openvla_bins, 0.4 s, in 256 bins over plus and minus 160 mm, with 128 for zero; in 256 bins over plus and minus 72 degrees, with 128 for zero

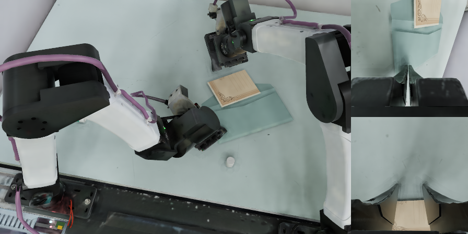R 136 -156 865, -19 -4 98, 94 -30 17, 46. L 117 33 754, 50 -27 82, 60 -57 -56, 0. Camera 689, 0 -50 -87

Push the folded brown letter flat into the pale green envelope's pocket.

133 140 120 130 128 128 141 128 128 128 128 128 128 0
